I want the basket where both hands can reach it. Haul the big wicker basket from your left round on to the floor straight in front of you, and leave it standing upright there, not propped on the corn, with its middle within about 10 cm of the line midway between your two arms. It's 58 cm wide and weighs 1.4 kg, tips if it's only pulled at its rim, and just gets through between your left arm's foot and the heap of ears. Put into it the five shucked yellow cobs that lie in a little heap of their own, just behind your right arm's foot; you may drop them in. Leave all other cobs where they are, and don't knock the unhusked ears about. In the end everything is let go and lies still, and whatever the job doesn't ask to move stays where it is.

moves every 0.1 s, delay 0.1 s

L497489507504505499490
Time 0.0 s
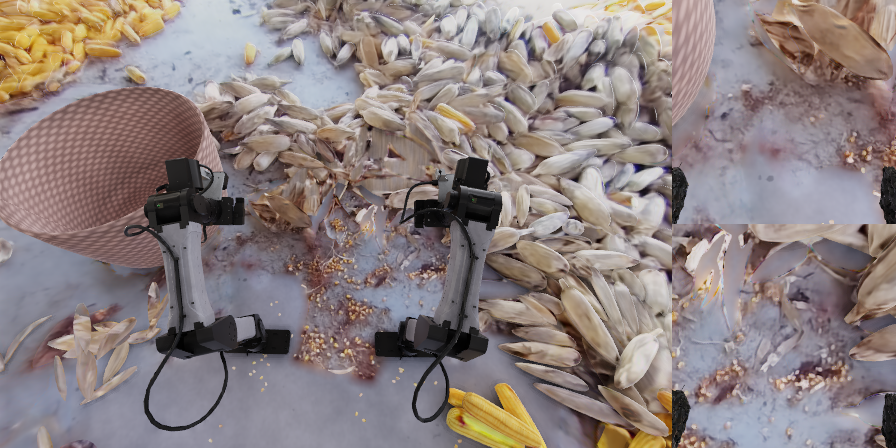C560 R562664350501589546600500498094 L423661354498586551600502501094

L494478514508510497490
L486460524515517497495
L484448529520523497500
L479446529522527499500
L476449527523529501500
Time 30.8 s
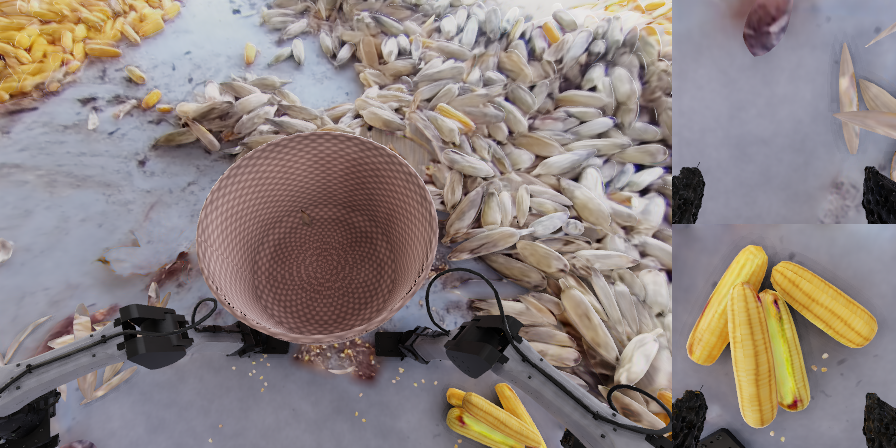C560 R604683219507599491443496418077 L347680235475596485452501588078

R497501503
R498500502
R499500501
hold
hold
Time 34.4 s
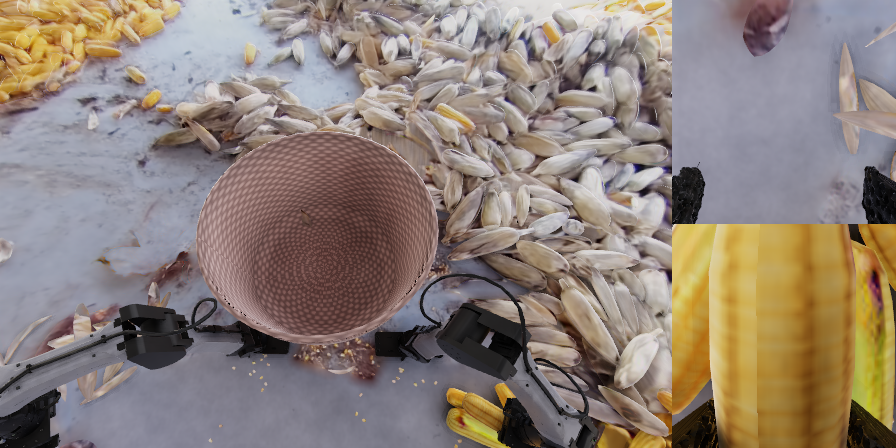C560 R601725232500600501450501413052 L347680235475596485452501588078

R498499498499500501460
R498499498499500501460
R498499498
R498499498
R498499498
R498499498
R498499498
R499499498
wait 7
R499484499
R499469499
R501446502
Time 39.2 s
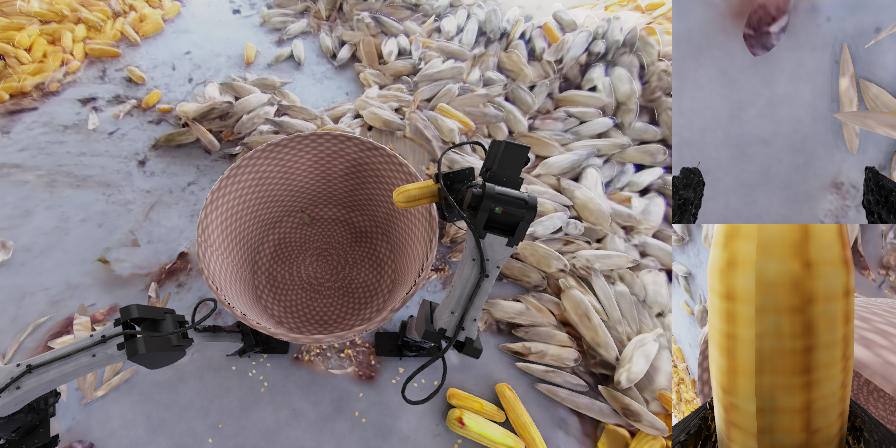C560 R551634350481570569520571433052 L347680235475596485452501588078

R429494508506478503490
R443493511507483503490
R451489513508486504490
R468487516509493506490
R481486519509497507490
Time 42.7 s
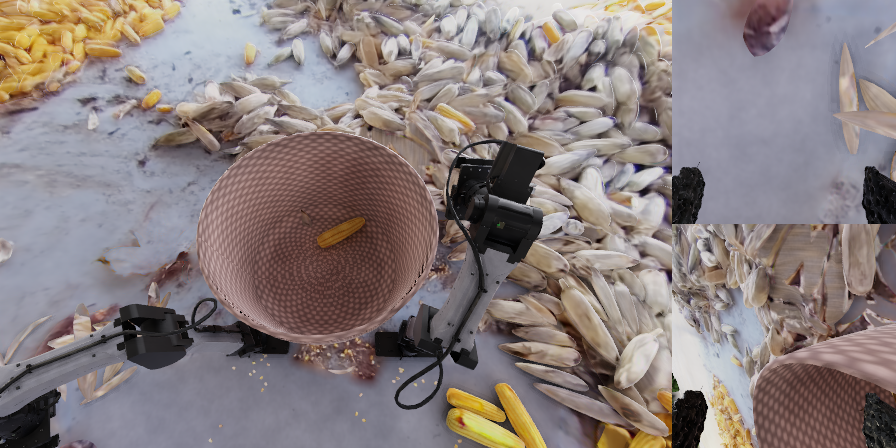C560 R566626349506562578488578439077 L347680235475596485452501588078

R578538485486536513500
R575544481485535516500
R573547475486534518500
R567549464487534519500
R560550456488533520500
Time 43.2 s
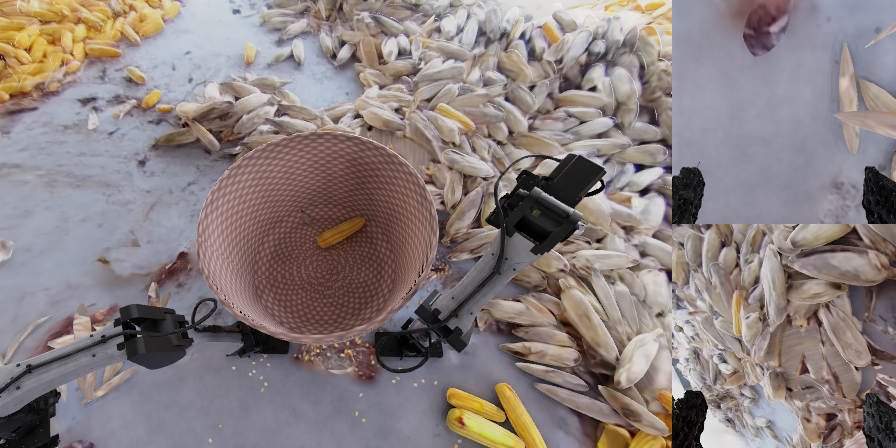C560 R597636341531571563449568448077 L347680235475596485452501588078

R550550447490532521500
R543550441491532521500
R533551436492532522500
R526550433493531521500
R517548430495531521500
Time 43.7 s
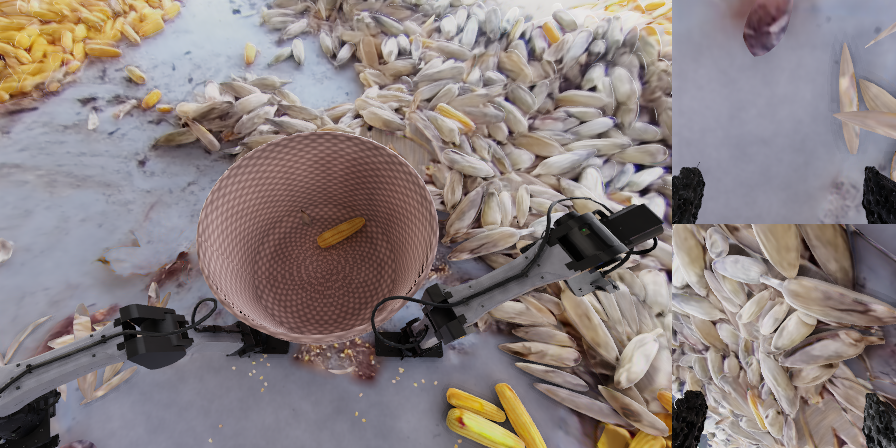C560 R618651317538583541418551473077 L347680235475596485452501588078

R511546427495531520500
R503543426496531519500
R497540426497531518500
R489539425497531518500
R484537425497531518500
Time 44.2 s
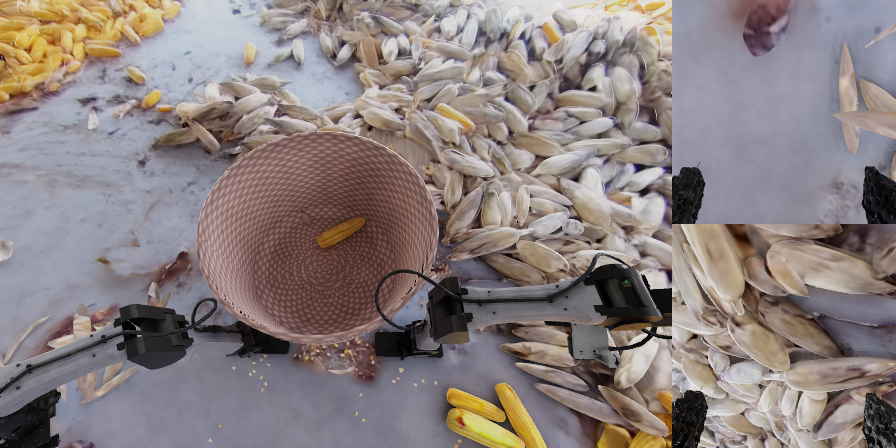C560 R624666287534591524406533511077 L347680235475596485452501588078

R478537425497531518500
R474537425497531519500
R470539426497531520500
R469540427498530520500
R468544428500530521500
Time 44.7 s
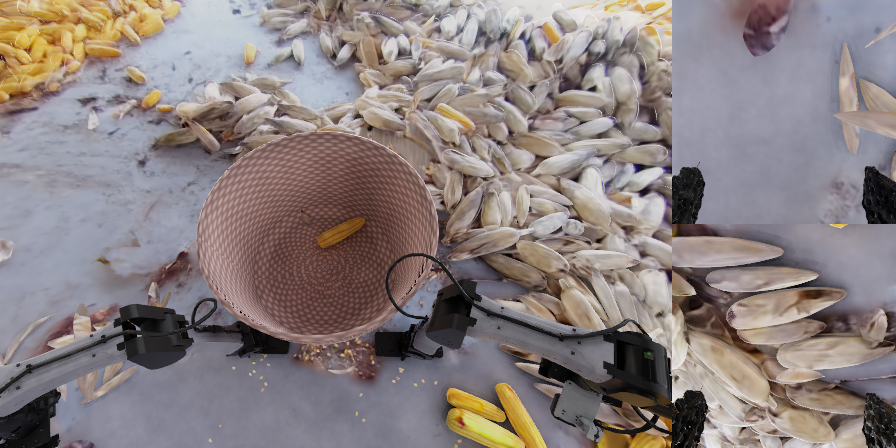C560 R617676257528595509415520549077 L347680235475596485452501588078

R466545429500530520500
R465547431501530520500
R463548434501530519500
R463549438502528518500
R463550442502527518500
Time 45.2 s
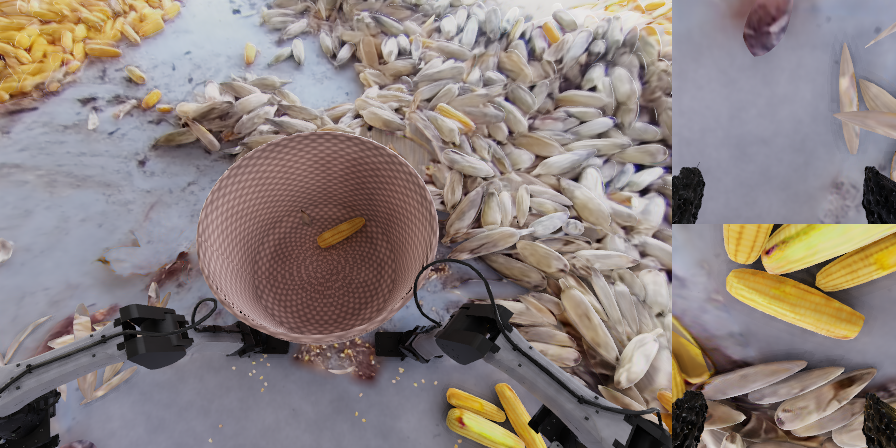C560 R607689227516599501439509579077 L347680235475596485452501588078

R466546453503523516500
R469541463503520514500
R476529481503514512500
R481520494503508510500
R484515504504505509500
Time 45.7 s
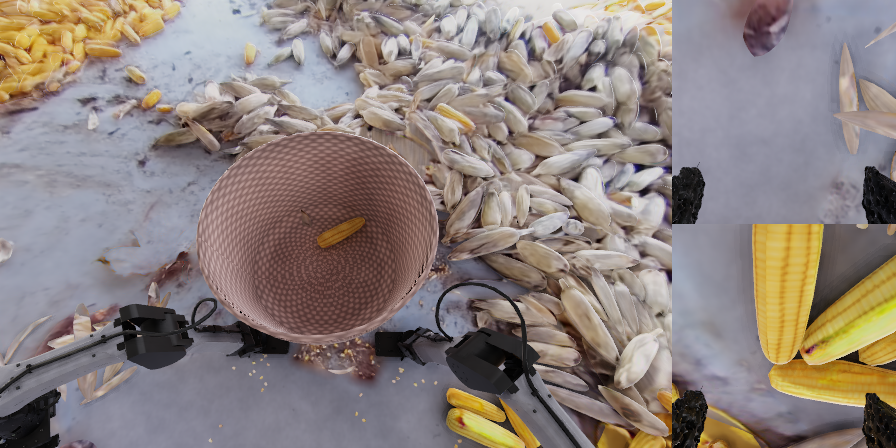C560 R600701209508600497460506591077 L347680235475596485452501588078

R484514507505504509500
R483514508506503510500
R483514508506503510500
R485513508506502509500
R487510509505502507500
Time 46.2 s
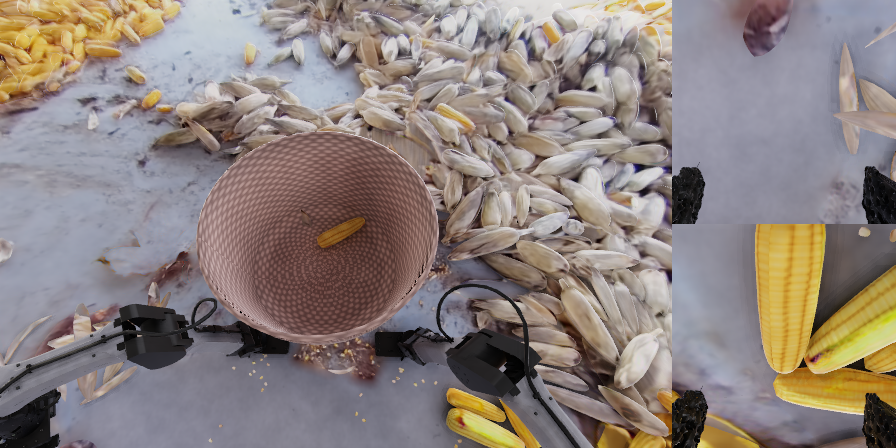C560 R599702208505600497462505592077 L347680235475596485452501588078

R490505507504501505500
R494501505502501502500
R497499502
hold
hold
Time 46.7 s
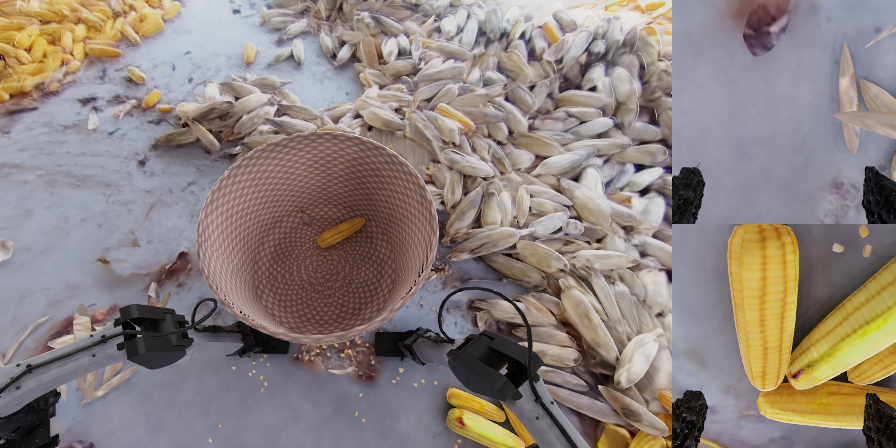C560 R596705210500600500463499593077 L347680235475596485452501588078

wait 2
R501514494499500503500
R501530488497500506500
R500546482496500509500
R503555477493500509500
R505553477492500505500
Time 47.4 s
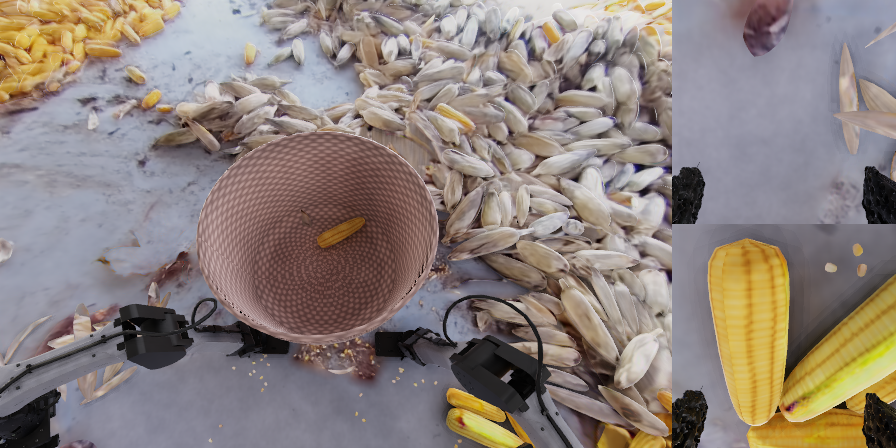C560 R593714209491600504465494593077 L347680235475596485452501588078

R506548480491500501500
R509537482491499499500
R510530484492499497500
R507529490495499499500
R507525491496499498500
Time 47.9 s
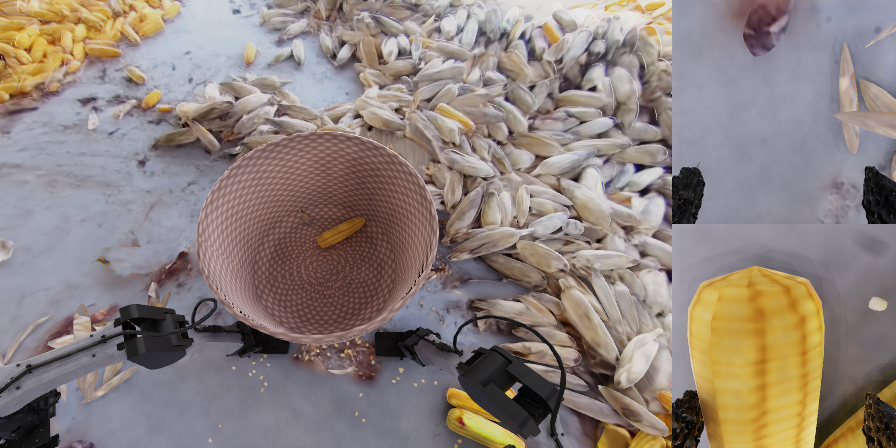C560 R592730206487599499466496594077 L347680235475596485452501588078

R507517492497499498500
R507510492497499498500
R508505493496499498500
R508503494497498498500
R507503495497498499500
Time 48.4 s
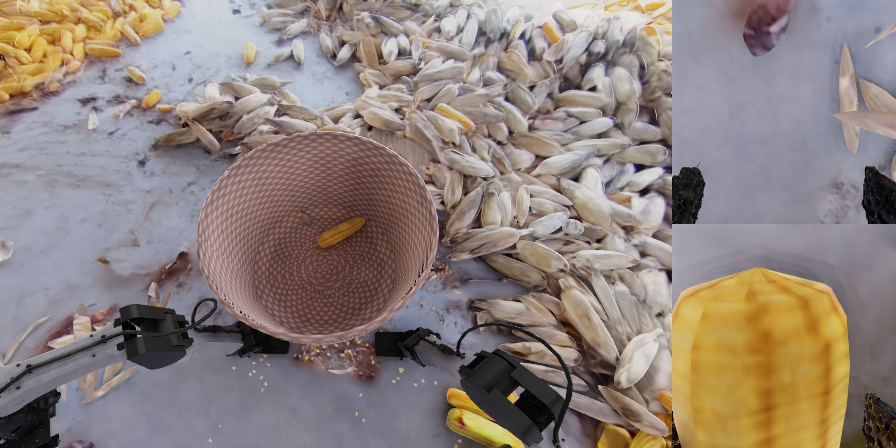C560 R592735205487599499466497594077 L347680235475596485452501588078

R507502494497499499500
R505502495
R504502497
R503501498
R502500499
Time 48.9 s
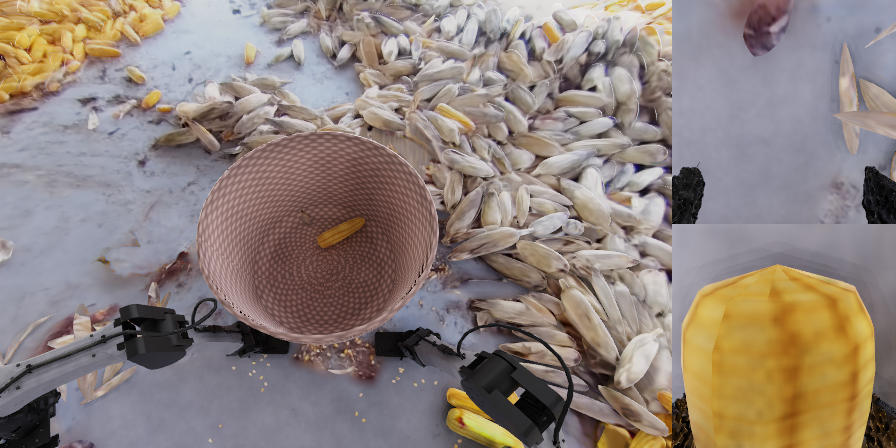C560 R593736204488599496465499594077 L347680235475596485452501588078

hold
hold
hold
hold
R501499500500500500460
R501499500500500500460
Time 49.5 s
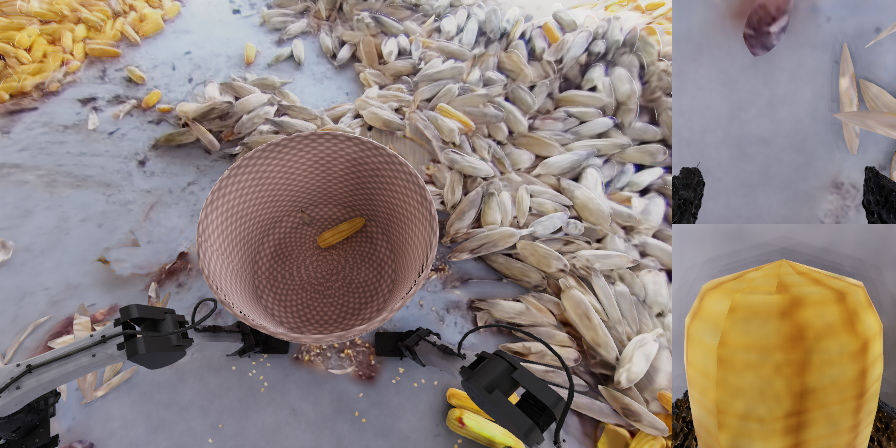C560 R593736204488599496465499594067 L347680235475596485452501588078

R501499500500500500460
R501499500500500500460
R501499500500500500460
R501499500500500500460
hold
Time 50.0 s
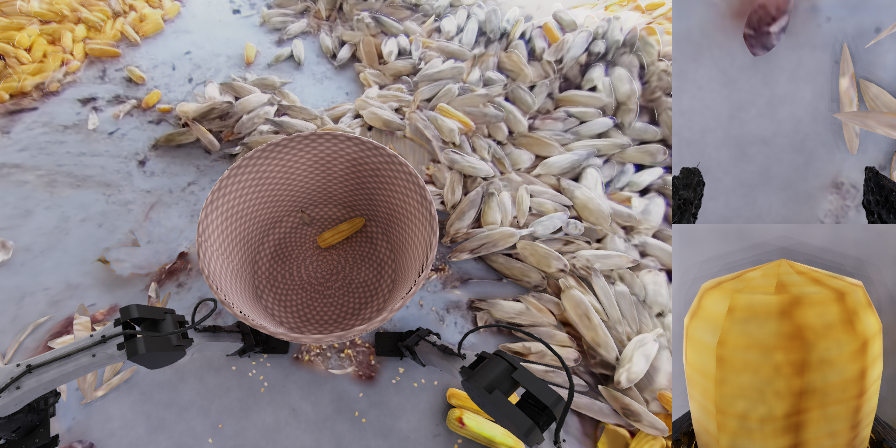C560 R593736204487599496465499594056 L347680235475596485452501588078

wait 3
R501484500
R500469500
R500446501
R499428502500500499490
R502417519501495498490
R505411536502490497490
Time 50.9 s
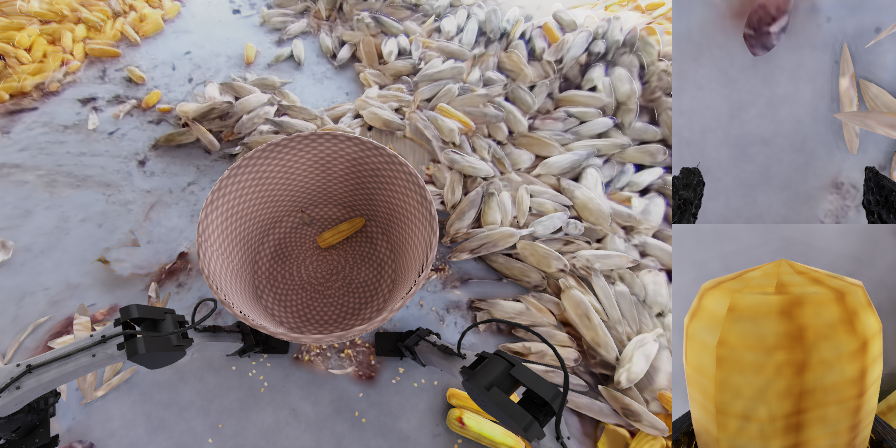C560 R596725202488599496464499593056 L347680235475596485452501588078

R509416558503483495490
R512424569504479494490
R514436577505475492490
R516443579505473490490
R517449580505472488490
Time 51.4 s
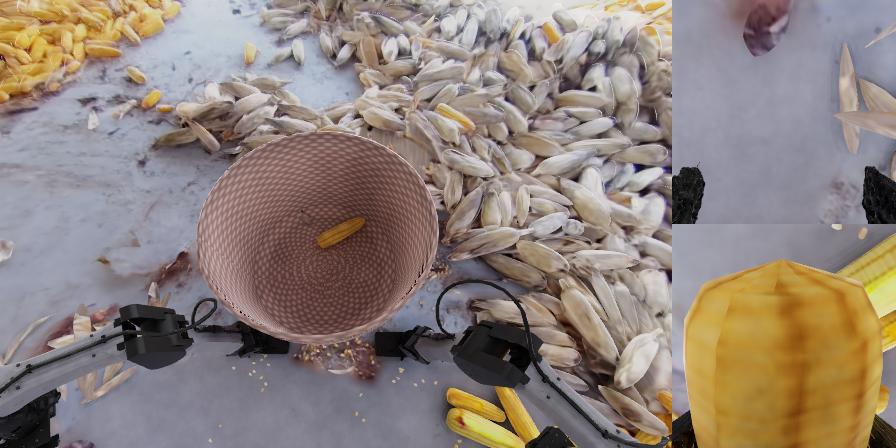C560 R605699221493600494444501583056 L347680235475596485452501588078

R517451580504471486490
R516452580504471484490
R515454580504470483490
R513455580504470482490
R512456580504470482490
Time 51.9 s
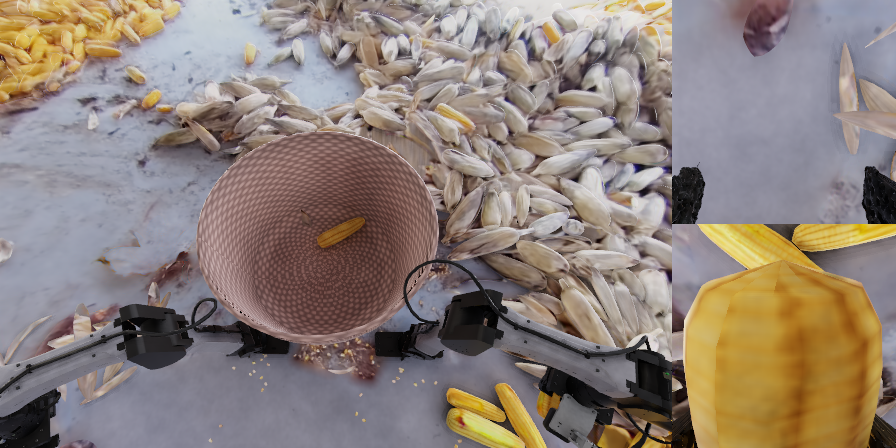C560 R616684252508600496417509554056 L347680235475596485452501588078

R510456580505469481490
R508455579506469481490
R502454579507469480490
R498453578507469480490
R491451577508469480490
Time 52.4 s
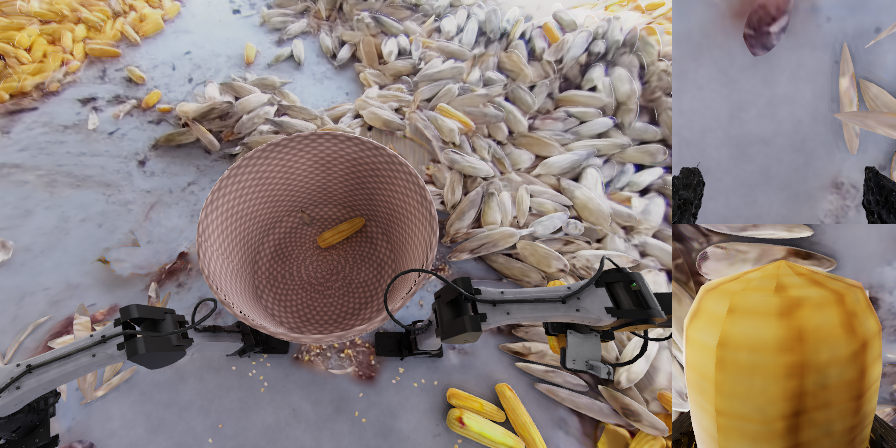C560 R622673285523597505404522515056 L347680235475596485452501588078

R487448576508469480490
R480447573509468479490
R474448571509468480490
R467450565509467480490
R461448562510466480490
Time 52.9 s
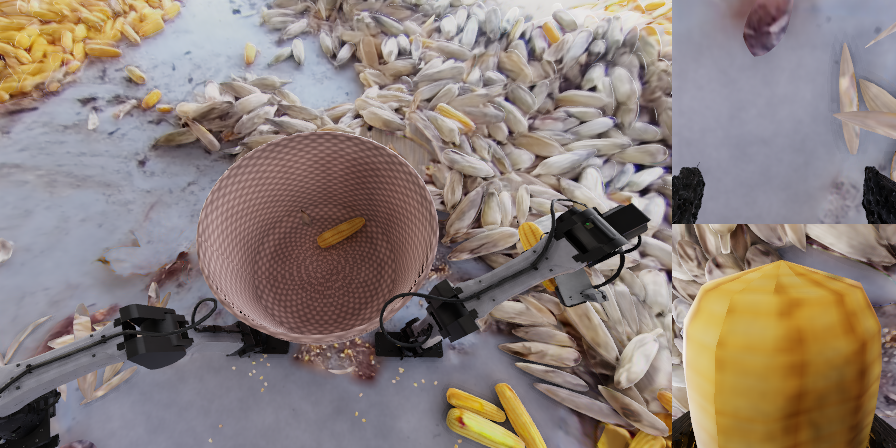C560 R616658317534591523412540475056 L347680235475596485452501588078

R452448552511466479490
R445448544511466479490
R437449533512465479490
R433445524515465478490
R431447515516465479490
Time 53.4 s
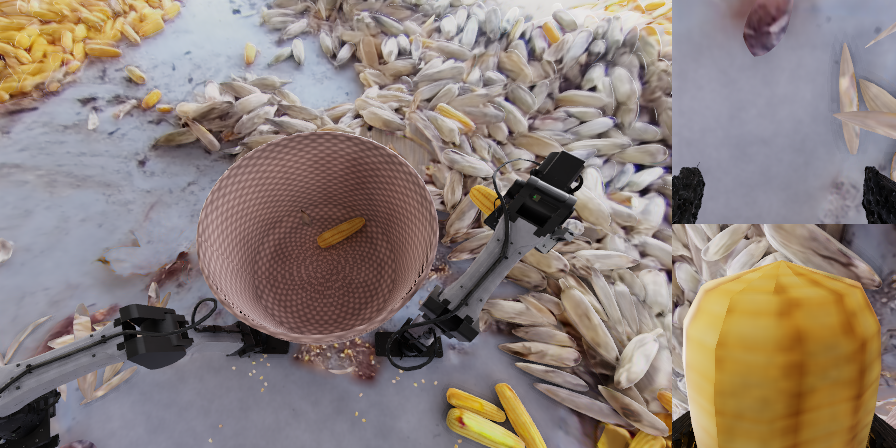C560 R594646340531584545440554441056 L347680235475596485452501588078

R432449510516464480490
R434456508516464482490
R436461508515463484490
R436468507514463486490
R436471507514462487490
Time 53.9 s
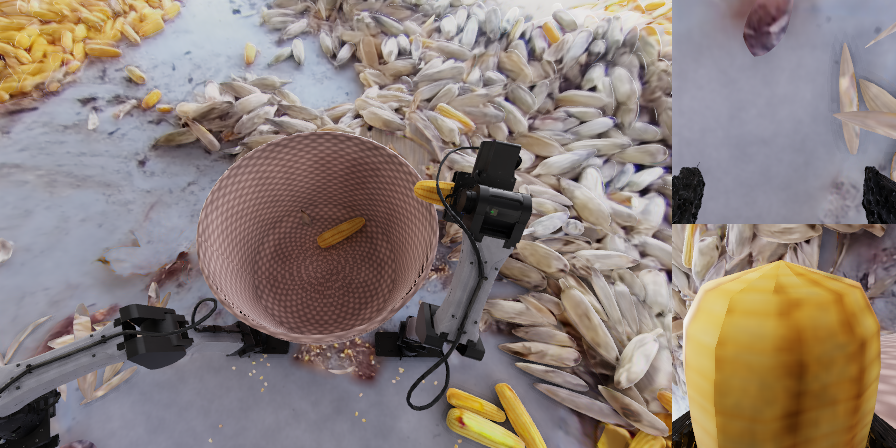C560 R564636347514576564484565426056 L347680235475596485452501588078

R436477505513462488490
R437480505513462489490
R441483506513465491490
R444487509513467492490
R453489512512472494490
